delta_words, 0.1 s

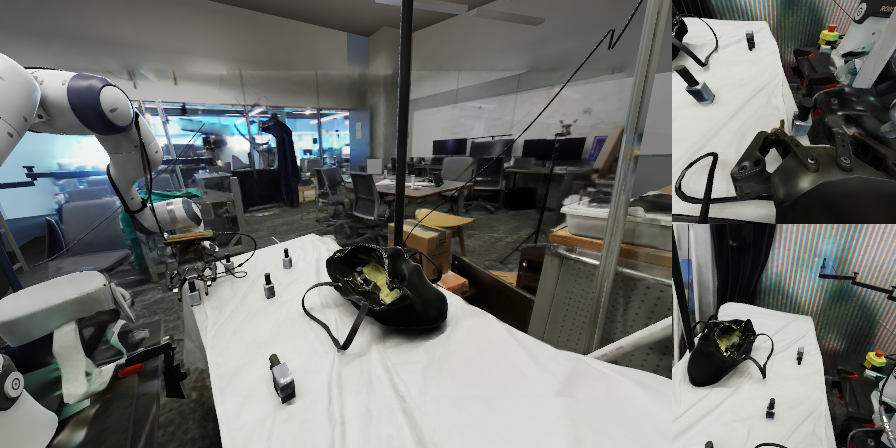R -449 408 617, 35 57 -74, -90 -1 -43, 66. Camera 435, -1 30 95, 100 4 0

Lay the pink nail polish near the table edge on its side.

R right 2 away 2 ccw 1 close 1
